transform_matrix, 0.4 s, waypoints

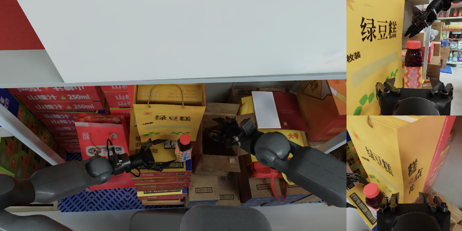R 491 -80 66, 52 51 -68, 72 -69 3, 52. L 415 62 -33, 41 -89 -22, -91 -42 0, 88. Camera 33 57 1077, 43 0 -90, 4 -100 2
right matrix: 0.454 0.721 0.524 0.491 0.508 -0.692 0.513 -0.080 0.732 0.033 -0.681 0.066; gripper: 0.052
left matrix: 0.095 -0.908 0.408 0.415 -0.198 -0.419 -0.886 0.062 0.976 0.004 -0.220 -0.033; gripper: 0.088

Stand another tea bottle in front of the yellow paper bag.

right matrix: 0.454 0.721 0.524 0.491 0.508 -0.693 0.513 -0.080 0.732 0.033 -0.680 0.066
left matrix: 0.092 -0.907 0.411 0.405 -0.192 -0.421 -0.886 0.077 0.977 0.003 -0.213 -0.024; gripper: 0.089
